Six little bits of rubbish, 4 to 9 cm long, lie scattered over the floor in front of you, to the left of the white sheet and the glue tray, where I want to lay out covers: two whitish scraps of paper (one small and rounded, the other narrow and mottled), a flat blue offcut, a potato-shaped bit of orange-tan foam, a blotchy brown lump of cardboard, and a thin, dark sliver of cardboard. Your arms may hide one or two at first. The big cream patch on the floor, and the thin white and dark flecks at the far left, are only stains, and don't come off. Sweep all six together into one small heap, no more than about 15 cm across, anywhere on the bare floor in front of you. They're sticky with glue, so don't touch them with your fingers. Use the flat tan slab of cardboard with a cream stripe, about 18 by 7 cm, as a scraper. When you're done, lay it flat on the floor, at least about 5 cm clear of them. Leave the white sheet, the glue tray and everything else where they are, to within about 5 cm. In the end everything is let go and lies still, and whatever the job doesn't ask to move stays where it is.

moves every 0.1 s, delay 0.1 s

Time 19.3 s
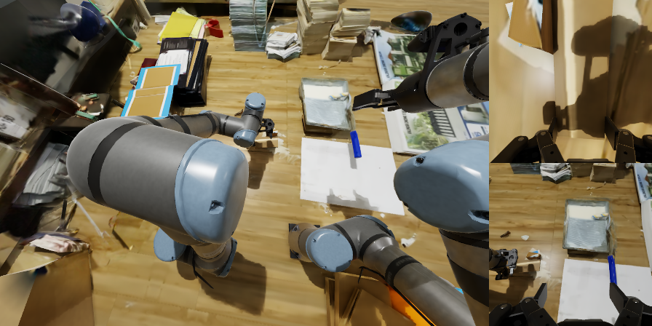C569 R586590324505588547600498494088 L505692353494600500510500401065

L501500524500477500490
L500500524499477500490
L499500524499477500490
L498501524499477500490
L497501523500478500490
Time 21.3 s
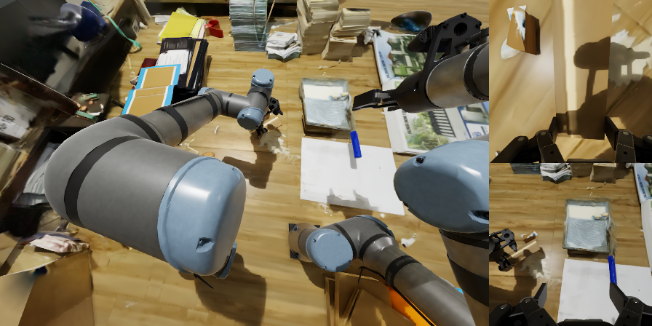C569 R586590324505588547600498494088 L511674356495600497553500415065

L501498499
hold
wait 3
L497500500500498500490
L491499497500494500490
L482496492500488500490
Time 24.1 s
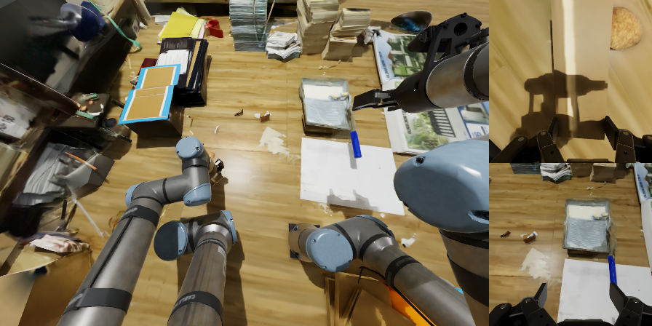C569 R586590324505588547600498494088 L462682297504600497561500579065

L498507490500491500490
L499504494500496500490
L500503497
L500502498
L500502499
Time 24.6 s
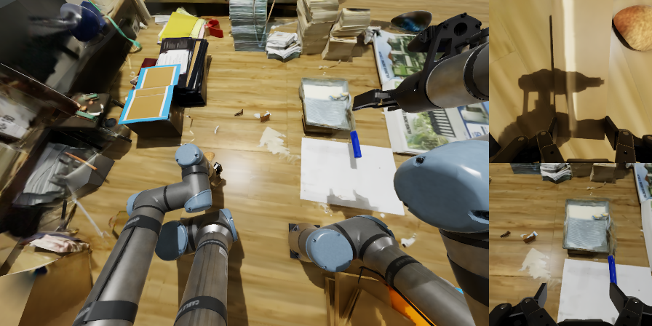C569 R586590324505588547600498494088 L462684294504600498555500584065

hold
hold
hold
hold
L500500506500495500490
L499500512500491500490
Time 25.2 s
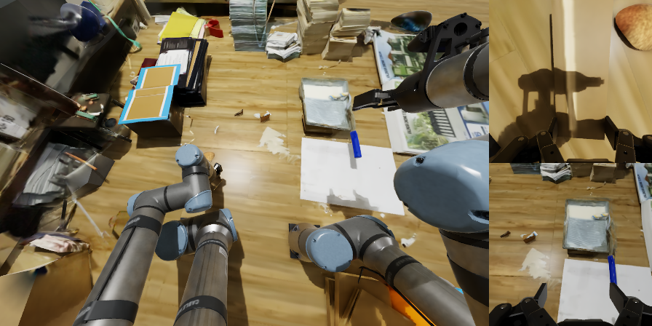C569 R586590324505588547600498494088 L461684294504600498554500584065

L499500516500488500490
L499505514500490500490
L499511510500493500490
L500517506500496500490
L500521504
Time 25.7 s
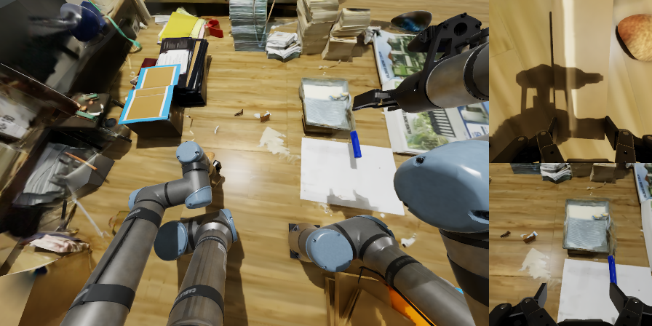C569 R586590324505588547600498494088 L461686298504600498546500589065

L501519501
L501516502
L502512502
L503508505500501500490
L504505507
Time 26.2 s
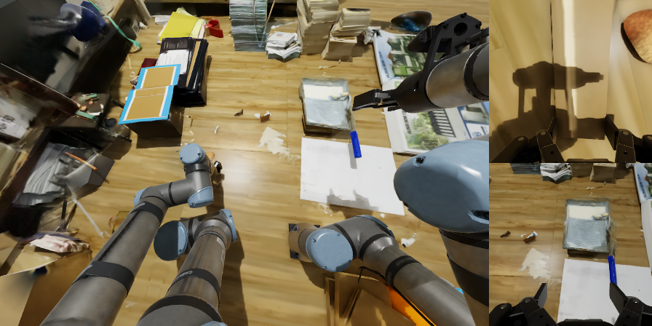C569 R586590324505588547600498494088 L461691298504600498546500589065

L506503512500503500490
L508501517500504500490
L509500520500505500490
L510499522500506500490
L511499523501506500490
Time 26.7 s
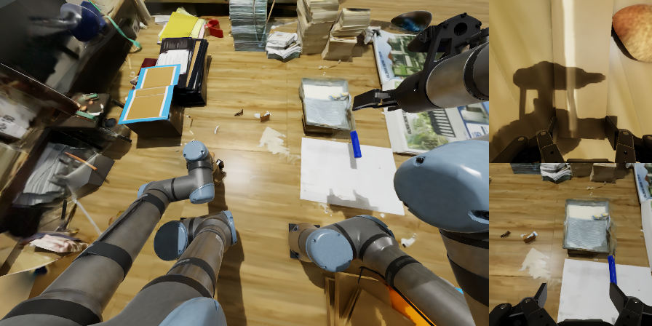C569 R586590324505588547600498494088 L463692302504600497549501587065

L511499523501506500490
L511499524501506500490
L511499523500506499490
L512499523500506499490
L513499523500506499490
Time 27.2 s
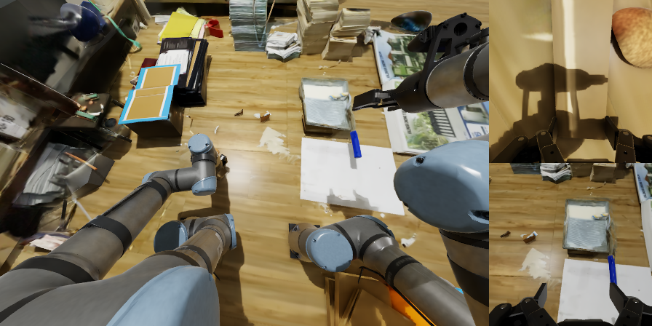C569 R586590324505588547600498494088 L467692309504600497554500584065

L513499523500506500490
L514499523500506500490
L514499522500507500490
L514499522500507500490
L514499522500506500490
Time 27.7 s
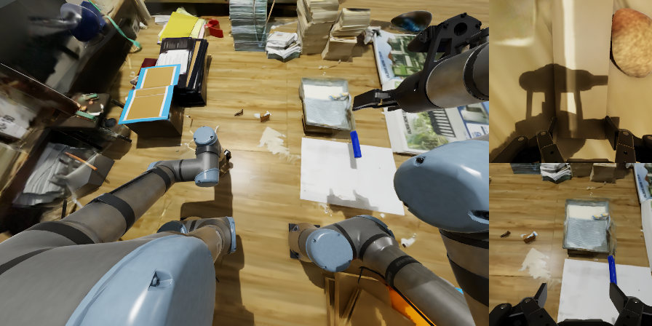C569 R586590324505588547600498494088 L471692315505600496560500580065

L514499522501506500490
L514499522501506500490
L515499521501506500490
L515499521500506500490
L515499521500506500490
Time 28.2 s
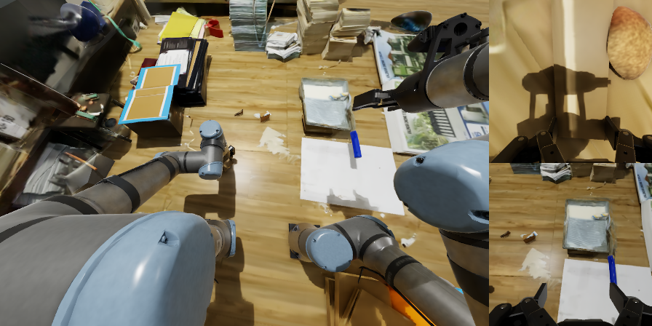C569 R586590324505588547600498494088 L475692321504600496565500576065

L516499521500506500490
L516499520500506500490
L516499520500506500490
L516499520500506500490
L516499519500506500490
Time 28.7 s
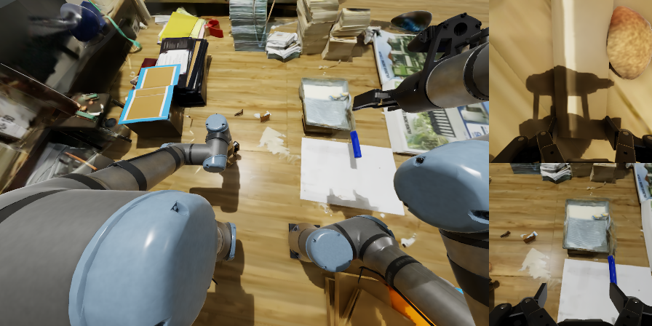C569 R586590324505588547600498494088 L479692327504600496569500572065

L517499519500507500490
L517499519500507500490
L517499519500507500490
L518499519500506500490
L518499518500506500490
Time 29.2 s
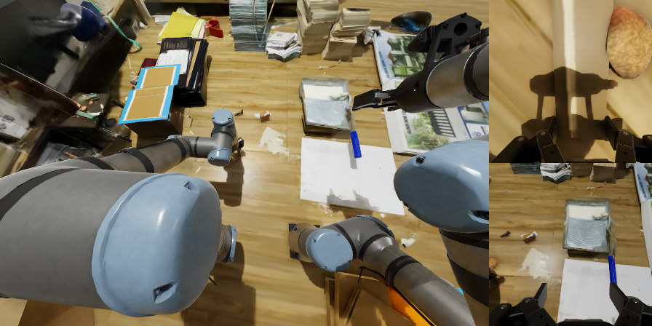C569 R586590324505588547600498494088 L484692333504600496574500567065

L518499518500506500490
L518499518500506500490
L518499518500506500490
L518499517500506500490
L519499517500506500490
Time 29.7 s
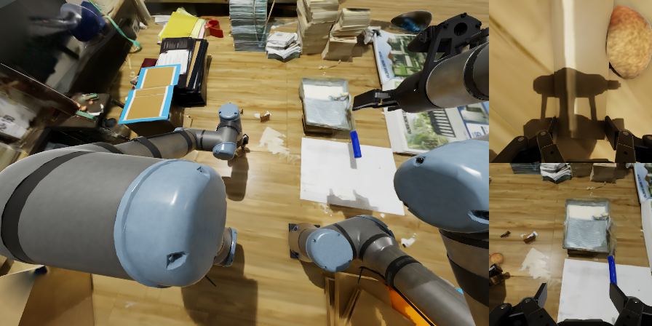C569 R586590324505588547600498494088 L490692338504600495578500562065

L519499517500506500490
L519499517500506500490
L520499516500506500490
L520499516500506500490
L519499516500506500490
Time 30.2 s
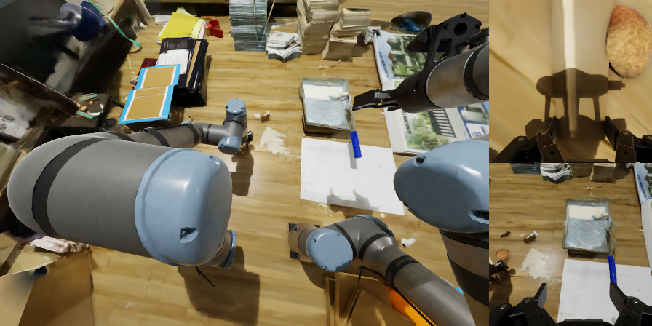C569 R586590324505588547600498494088 L495692343503600495582500558065

L520499516500506500490
L520499515500506500490
L521499515500507500490
L521499514500507500490
L521499514500507500490
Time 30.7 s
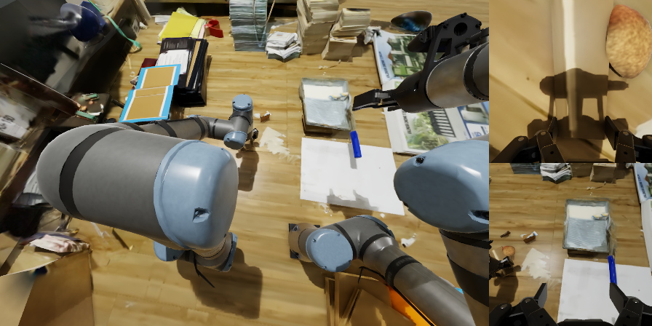C569 R586590324505588547600498494088 L501692347503600495585500552065

L521499514499506500490
L521499514499506500490
L521499514500506500490
L521499514500506499490
L522499513500506499490
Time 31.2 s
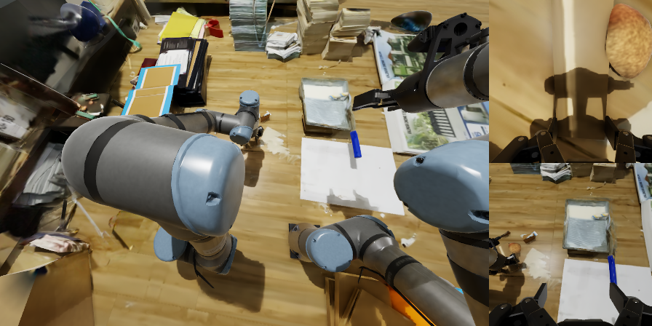C569 R586590324505588547600498494088 L507692351503600494589500546065

L522499513500506500490
L523499513500506500490
L523499512500506500490
L523499512500506500490
L523499512500506500490
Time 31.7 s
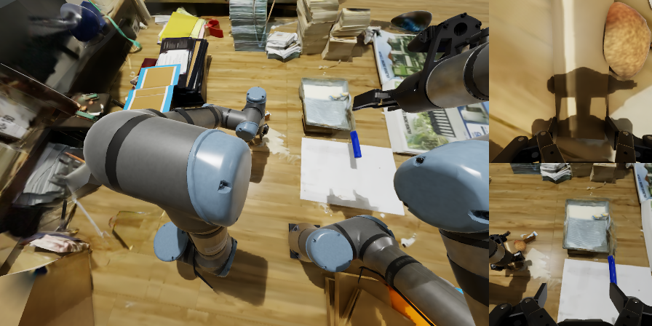C569 R586590324505588547600498494088 L514692355503600494591500541065

L518499510500505500490
L514499508500504500490
L511499506500503500490
L505496503
L500494500
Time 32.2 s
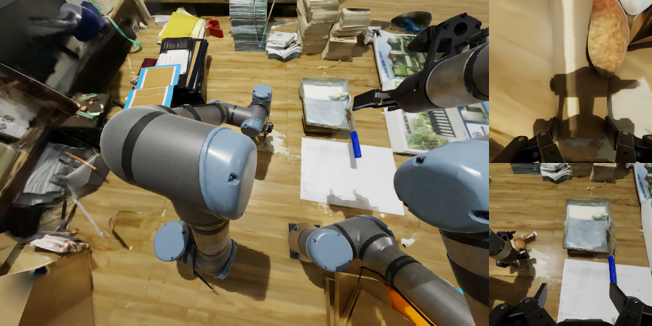C569 R586590324505588547600498494088 L518692358503600494593500537065

L487478495
L475463490
L466445487
L460433484
L468444487
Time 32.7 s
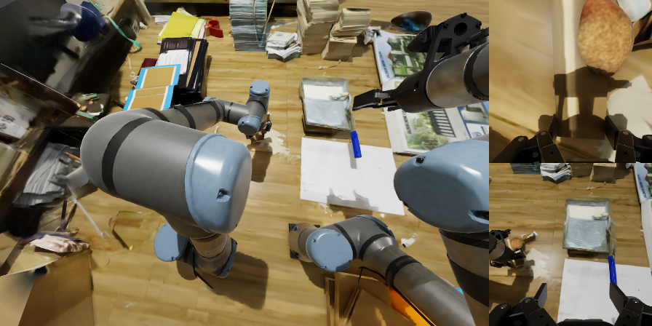C569 R586590324505588547600498494088 L513683356503600494593500536065

L478460491
L487476494
L494487497
L497493498
L499496499
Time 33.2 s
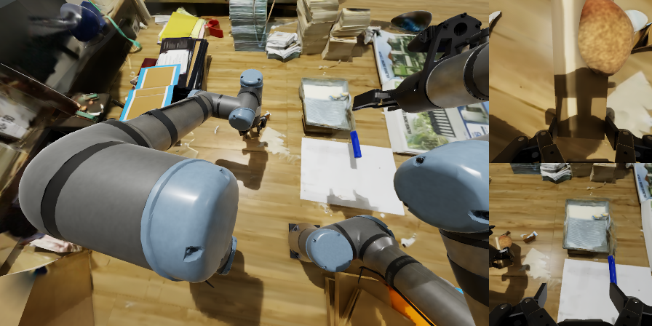C569 R586590324505588547600498494088 L507674353503600494593500536065

L499498500
hold
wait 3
L498501506500504500490
L496502511500509500490
L494502516499512500490
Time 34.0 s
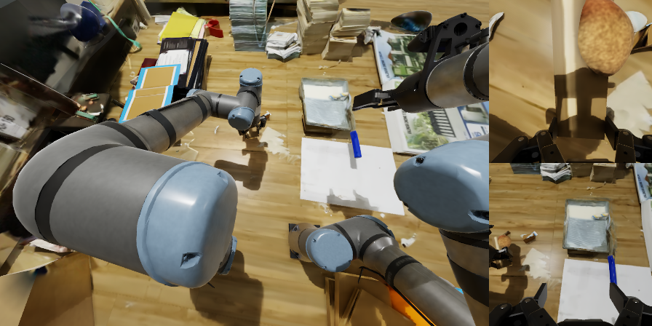C569 R586590324505588547600498494088 L507673354502600494594500535065

L492503520499515500490
L492504522499516500490
L492504523499516500490
L492505523499516500490
L492505523499516500490
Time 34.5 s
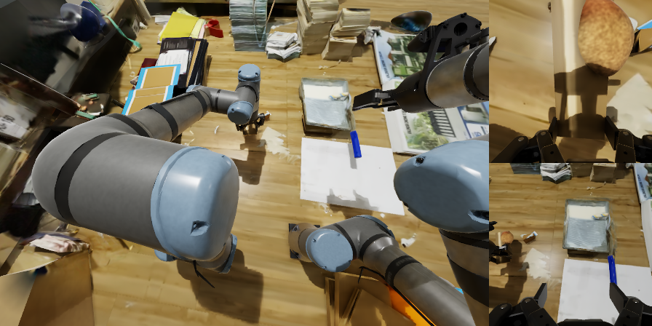C569 R586590324505588547600498494088 L504674360501600493598500519065

L494505519499513500490
L494505519500513500490
L495506520500513500490
L495507521500514500490
L495507523499514500490
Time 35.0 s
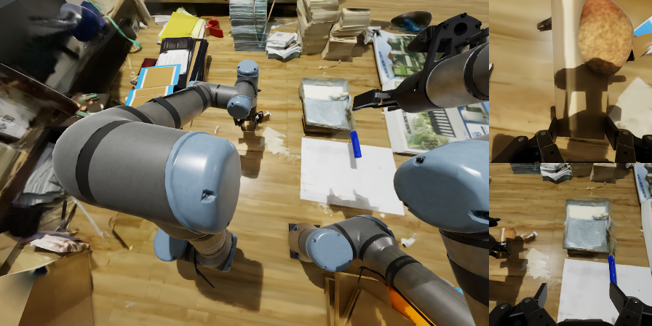C569 R586590324505588547600498494088 L502675366500600492600500505065

L496506520499512500490
L496507520499513500490
L496508520499514500490
L495508521499515500490
L495509522499516500490
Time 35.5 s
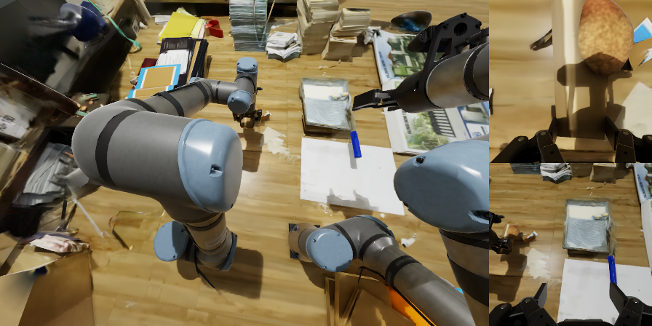C569 R586590324505588547600498494088 L501677372499600491600500491065

L496507518500512500490
L496508518500513500490
L496509518500513500490
L496511519499515500490
L496510519499515500490
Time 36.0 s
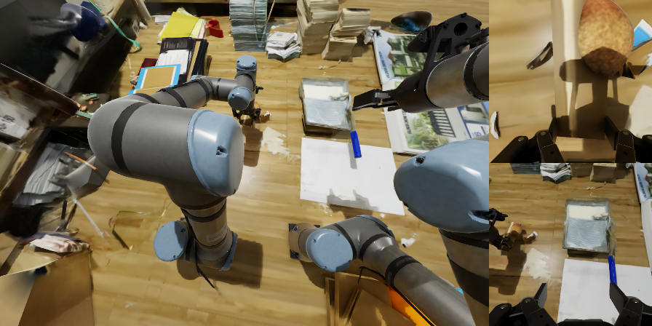C569 R586590324505588547600498494088 L500680377498600491597500477065

L497511516501513505490
L498511513502510510490
L500511509504508516490
L501511507506506521490
L502509505508504524490
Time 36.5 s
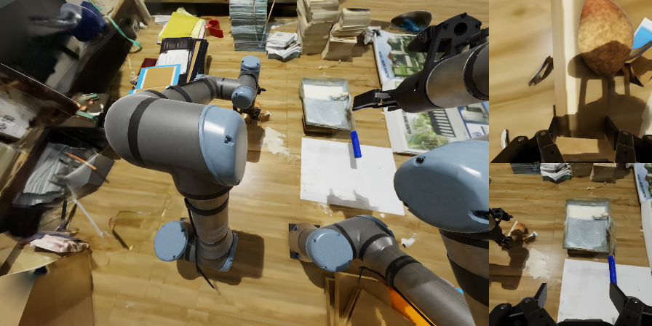C569 R586590324505588547600498494088 L499683381488599494593509466065

L502507503509504526490
L502504502510503526490
L502502502510503527490
L503499502510503526490
L503496502509503525490
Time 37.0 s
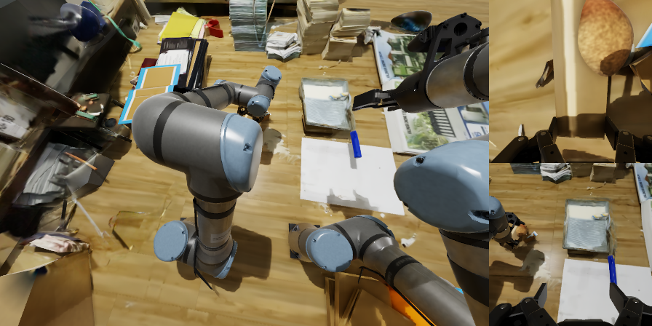C569 R586590324505588547600498494088 L499684382462592504586537465065

L503495501508503523490
L503495501508503522490
L503495501507502520490
L502495501507502518490
L500496501505502514490
